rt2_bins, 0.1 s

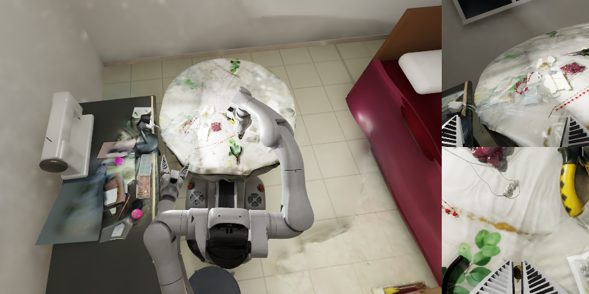R 564 -70 33, -1 -1 -100, 77 -64 0, 9. L 364 263 122, 94 1 -35, -11 -94 -31, 119. Camera -163 20 1300, 46 1 -89, 3 -100 0

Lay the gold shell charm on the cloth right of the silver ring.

0 123 134 131 128 129 142 243 128 128 128 128 128 128 2
